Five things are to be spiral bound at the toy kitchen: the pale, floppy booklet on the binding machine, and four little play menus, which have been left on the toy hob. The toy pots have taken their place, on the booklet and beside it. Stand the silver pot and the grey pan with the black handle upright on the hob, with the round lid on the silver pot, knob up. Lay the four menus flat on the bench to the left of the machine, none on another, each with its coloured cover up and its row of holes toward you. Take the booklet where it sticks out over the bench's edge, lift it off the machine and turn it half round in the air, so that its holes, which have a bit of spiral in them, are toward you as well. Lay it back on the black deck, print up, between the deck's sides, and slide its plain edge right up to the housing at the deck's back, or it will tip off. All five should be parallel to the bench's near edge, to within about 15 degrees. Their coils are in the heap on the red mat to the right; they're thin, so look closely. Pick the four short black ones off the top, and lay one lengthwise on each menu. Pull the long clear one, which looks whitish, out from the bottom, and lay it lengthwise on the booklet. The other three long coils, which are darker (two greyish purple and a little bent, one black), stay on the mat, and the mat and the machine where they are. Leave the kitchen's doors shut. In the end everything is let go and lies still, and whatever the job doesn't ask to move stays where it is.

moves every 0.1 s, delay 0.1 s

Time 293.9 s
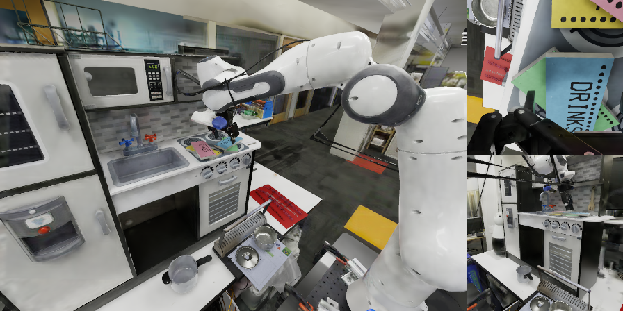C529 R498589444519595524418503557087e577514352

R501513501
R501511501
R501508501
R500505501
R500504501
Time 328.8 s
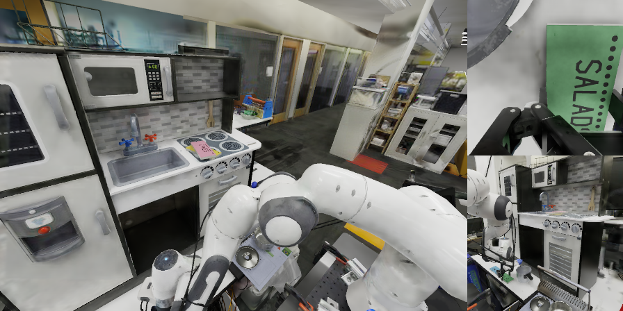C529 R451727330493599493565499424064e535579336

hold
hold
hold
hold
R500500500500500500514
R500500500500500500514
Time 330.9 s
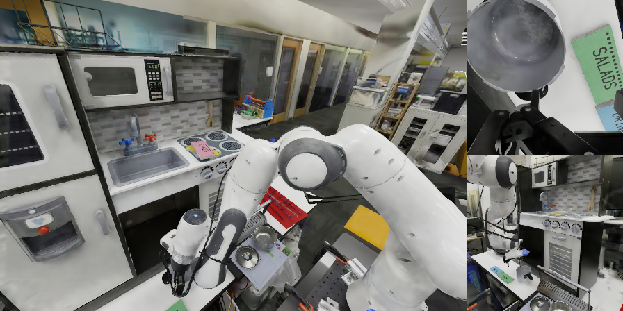C529 R457695349475597496522502403078e544547344

R508500512498516504500
R505504508499512503500
R503507505499509502500
R501508504499508501500
R500509504499507501500
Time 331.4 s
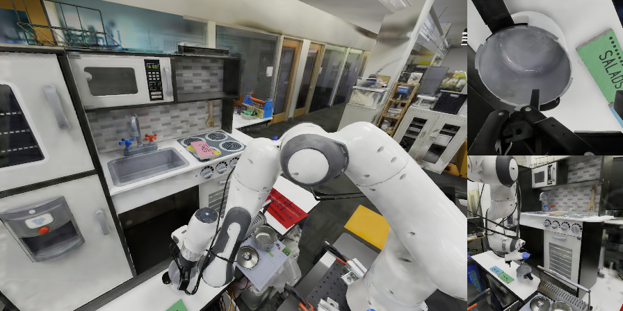C529 R461695353471596497510500401078e545545345

R499511505499507502500
R498511505500507502500
R496510504500506502500
R495509504500506502500
R494507503500505502500
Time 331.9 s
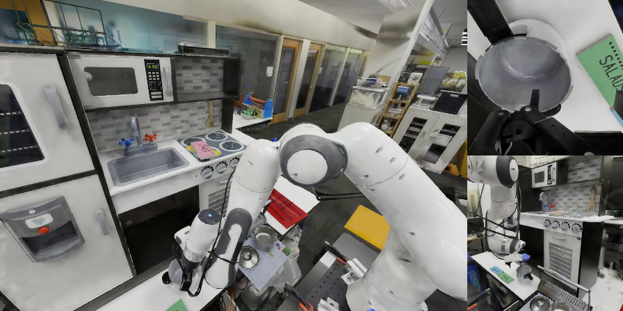C529 R463696353471596498508500400078e545546345

R493506503500505501500
R493506503500505501500
R493506503500504501500
R493505502
R494504501
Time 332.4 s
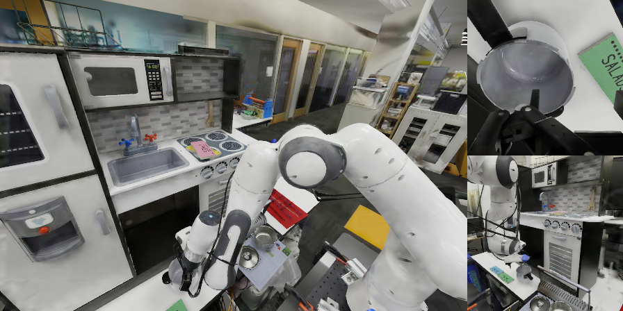C529 R463697354470595498504500400078e544547345

R495502501
R497501501
hold
hold
hold
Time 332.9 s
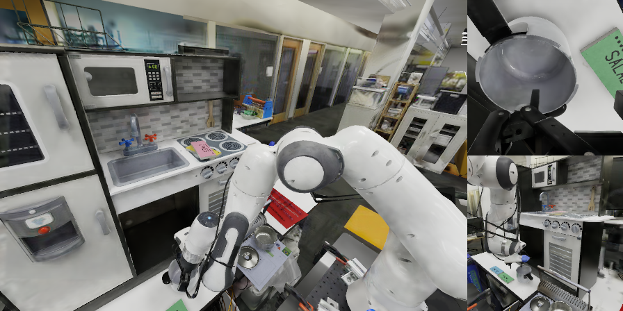C529 R461698354469595499503500400078e543549344

hold
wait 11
R501507499500497500466
R500515498500495500466
R499521498500495500468
R496524498500495500478
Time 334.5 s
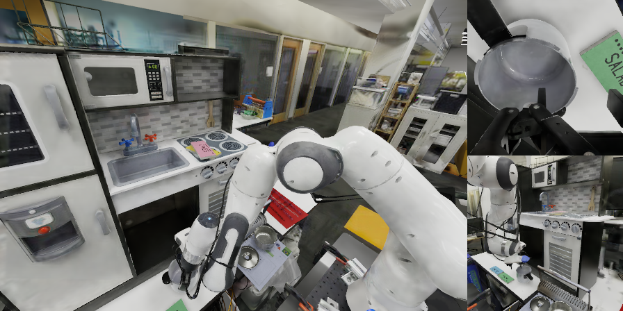C529 R462700354470595499504500400062e543549344

R493522499500495501487
R491516500500496502500
R490513500500496502500
R490511501500497502500
R490511501500497502500
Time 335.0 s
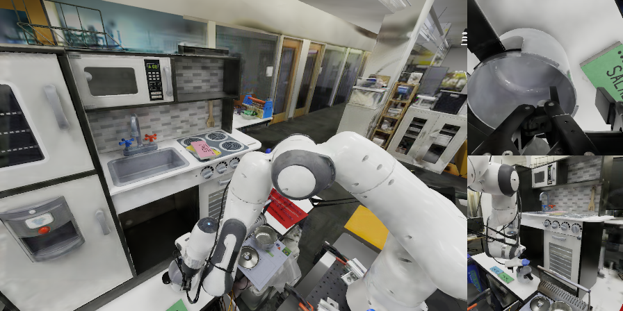C529 R463706353471596498506499400044e542554345

R491512500500497502500
R491513500500497502500
R492512500500497502500
R492509500500497502500
R492506500500497502500
